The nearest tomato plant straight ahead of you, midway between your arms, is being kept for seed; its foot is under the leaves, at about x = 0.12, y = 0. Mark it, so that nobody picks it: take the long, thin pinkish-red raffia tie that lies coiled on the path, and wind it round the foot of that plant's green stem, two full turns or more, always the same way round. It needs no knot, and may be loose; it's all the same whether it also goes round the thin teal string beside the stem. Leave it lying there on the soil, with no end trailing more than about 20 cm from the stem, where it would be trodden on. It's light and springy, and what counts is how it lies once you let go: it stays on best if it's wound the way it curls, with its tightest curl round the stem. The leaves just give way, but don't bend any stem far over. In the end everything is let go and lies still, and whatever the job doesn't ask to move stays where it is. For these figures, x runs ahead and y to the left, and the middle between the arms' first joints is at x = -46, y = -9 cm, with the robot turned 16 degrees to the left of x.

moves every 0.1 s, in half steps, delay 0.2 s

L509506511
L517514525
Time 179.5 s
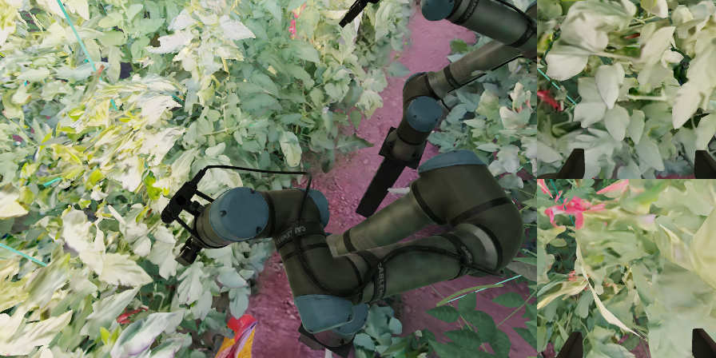C560 R561673505457587523548501588087 L457675313458587525550499587088

L534530547500498500500
L545540562500496500500
L562558582501492497500
L571568593502488496500
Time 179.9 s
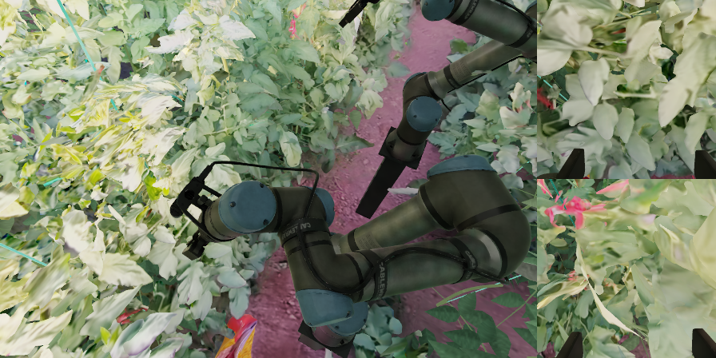C560 R561673505457587523548501588087 L460679318458587525549499587088

L579584602503482493494
L580592604503476493494
L579602599504470491490
L579606595504468491500
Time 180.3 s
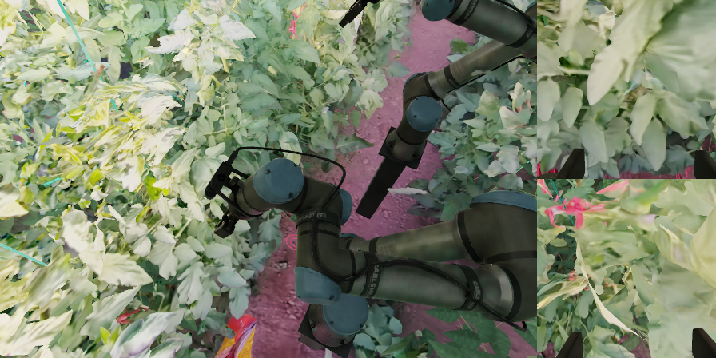C560 R561673505457587523548501588087 L473691335458588522541496591085

L577612587505464490491
L576618585505460490495
L572622580506456487489
L573624577506454487494
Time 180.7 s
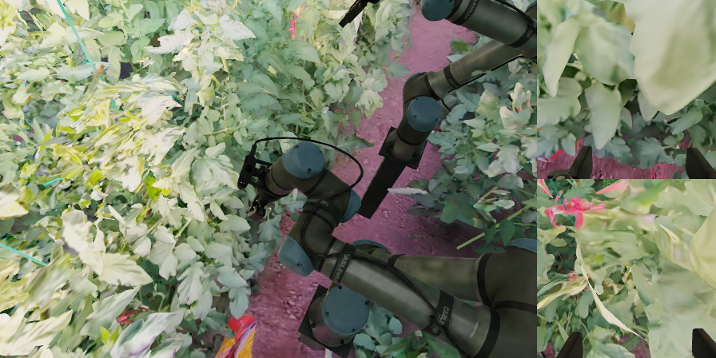C560 R561673505457587523548501588087 L487711352460590516521492597075

L570628572505452485488
L570632568506450487494
L566636562505448485487
L567638560508446486493
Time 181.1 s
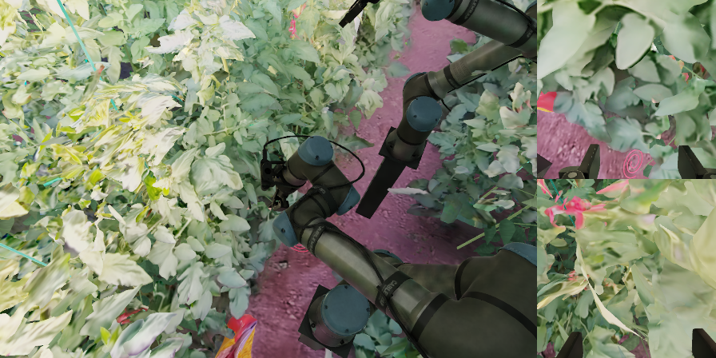C560 R561673505457587523548501588087 L500733366464593509491487599063

L564642555507446484486
L563644553507446484493
L560646548507446484487
L559646546507446484493
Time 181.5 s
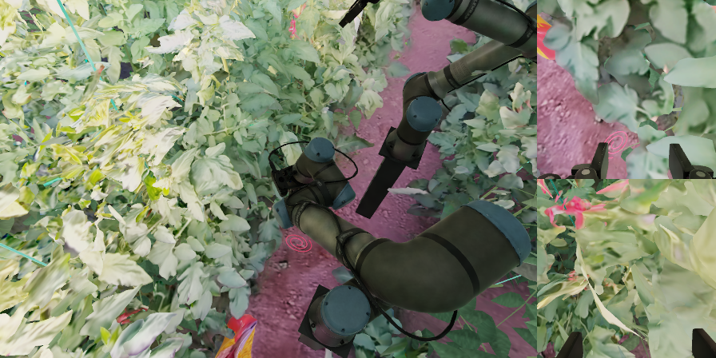C560 R561673505457587523548501588087 L512758377471596502457485589049

L556646541508448486487
L556648538506448487493
L554650535506450487488
L553652533506452487494
